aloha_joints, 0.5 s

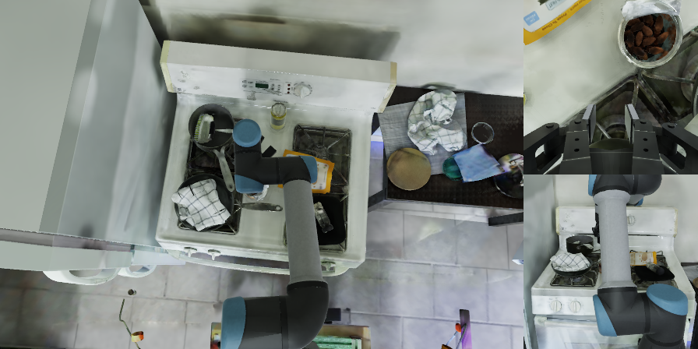R joints -171 -57 75 -112 -89 136, 690 244 320, 6 3 -100, -79 61 -3, 30. Camera 351 165 1597, 21 2 -98, 10 -99 0
[-2.993, -0.994, 1.317, -1.955, -1.549, 2.376, 0.35]

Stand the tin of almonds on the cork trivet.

[-3.051, -1.071, 1.522, -2.019, -1.569, 2.130, 0.35]
